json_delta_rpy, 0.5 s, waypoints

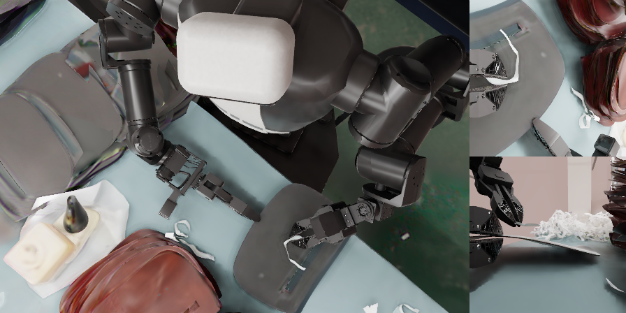R 236 120 51, 11 99 -8, -1 -8 -100, 3. L 238 226 75, 48 -43 -77, -67 -74 -1, 8. Camera 347 118 1264, -18 -10 -98, -46 89 0

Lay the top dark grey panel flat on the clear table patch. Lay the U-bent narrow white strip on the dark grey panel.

{"right": {"position": {"x": -0.8, "y": -0.2, "z": -12.3}, "rotation": {"roll": -1.0, "pitch": 0.0, "yaw": 0.0}, "grip": 0.00}, "left": {"position": {"x": -6.5, "y": -4.3, "z": -10.7}, "rotation": {"roll": -0.1, "pitch": 0.7, "yaw": 0.1}, "grip": 0.00}}
